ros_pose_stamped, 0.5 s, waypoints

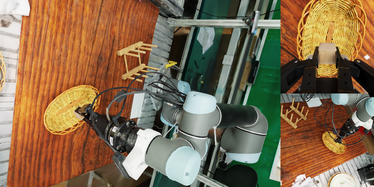R 607 111 84, -1 0 -100, 69 -73 0, 30. Camera 988 -68 578, -80 12 -58, -59 -20 78
pose: {position: {x: 0.6070, y: 0.1113, z: 0.0842}, orientation: {x: -0.929, y: -0.369, z: 0.002, w: 0.001}}
gripper: {position: 0.0301}

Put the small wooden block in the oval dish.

pose: {position: {x: 0.6111, y: 0.1052, z: 0.0819}, orientation: {x: -0.930, y: -0.369, z: 0.003, w: 0.001}}
gripper: {position: 0.0000}
